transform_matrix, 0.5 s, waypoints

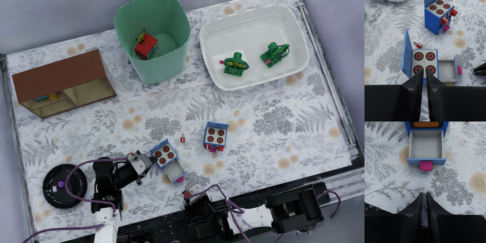R 121 48 23, 82 29 -50, 33 -94 -2, 6. L 249 126 123, 30 -91 -28, -95 -32 0, 4. Camera 57 88 1387, 22 -6 -97, -27 -96 0
right matrix: 0.474 0.328 0.817 0.121 0.151 -0.945 0.291 0.048 0.867 -0.015 -0.497 0.023; gripper: 0.006
left matrix: 0.093 -0.949 0.302 0.249 -0.266 -0.316 -0.911 0.126 0.960 0.005 -0.282 0.123; gripper: 0.004

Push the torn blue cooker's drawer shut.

right matrix: 0.447 0.326 0.833 0.133 0.147 -0.945 0.291 0.052 0.882 -0.008 -0.471 0.027
left matrix: 0.091 -0.949 0.301 0.249 -0.266 -0.315 -0.911 0.126 0.960 0.002 -0.281 0.123; gripper: 0.003
